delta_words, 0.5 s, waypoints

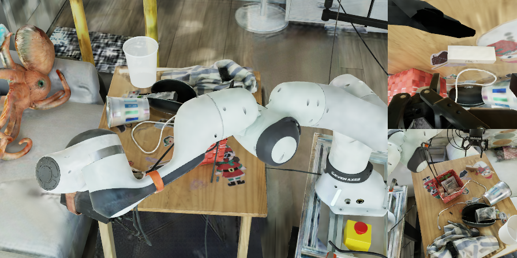R -181 1001 872, 32 70 64, -90 1 43, 87. Camera 1066, 0 70 72, 100 0 0

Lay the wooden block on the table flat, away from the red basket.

R left 1 up 1 away 3 tipaway 0
